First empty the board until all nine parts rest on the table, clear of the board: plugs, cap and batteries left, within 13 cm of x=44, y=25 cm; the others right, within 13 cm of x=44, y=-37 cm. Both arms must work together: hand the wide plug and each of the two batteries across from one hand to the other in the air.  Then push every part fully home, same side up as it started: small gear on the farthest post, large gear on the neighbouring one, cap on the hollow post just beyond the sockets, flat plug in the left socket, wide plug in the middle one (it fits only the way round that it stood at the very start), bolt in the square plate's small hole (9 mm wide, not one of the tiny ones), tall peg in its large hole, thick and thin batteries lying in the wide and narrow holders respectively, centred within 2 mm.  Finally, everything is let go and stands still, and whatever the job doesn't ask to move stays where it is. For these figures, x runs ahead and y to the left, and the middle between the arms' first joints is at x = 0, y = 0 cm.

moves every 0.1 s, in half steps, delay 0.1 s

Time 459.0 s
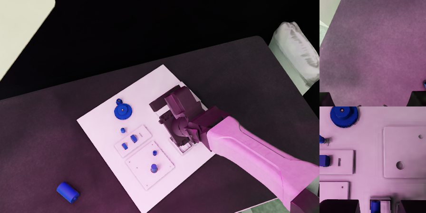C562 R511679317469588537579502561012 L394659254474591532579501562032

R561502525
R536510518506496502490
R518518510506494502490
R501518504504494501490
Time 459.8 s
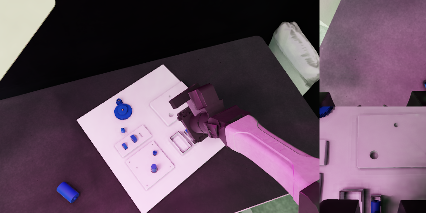C562 R522682321469587539580502560012 L394659254474591532579501562032

R498506499
R498508499
R498506499
R498506499
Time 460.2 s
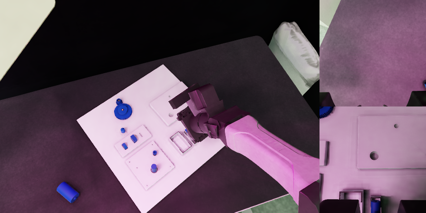C562 R522683321468587539579502561012 L394659254474591532579501562032

R498504499
R500504500
R501506498
R501506498
R501504498
R501504498
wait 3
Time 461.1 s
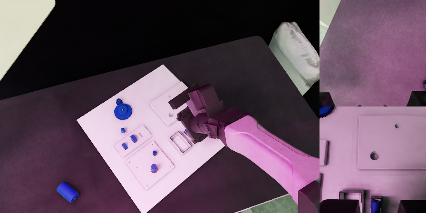C562 R522683321468587539579502562012 L394659254474591532579501562032

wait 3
R500502500
R500504500500498500490
R500504500
R500504500
hold
R501502503
